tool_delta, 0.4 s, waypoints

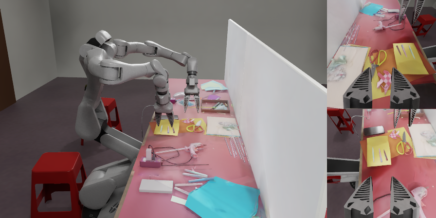R 10 699 1659, 7 93 37, 98 0 -19, 69. L 187 717 1932, -4 84 -55, -100 2 9, 77. Camera 810, 0 34 94, 100 0 0

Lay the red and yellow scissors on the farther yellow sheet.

R500500500500500500501 L401496419514496475494
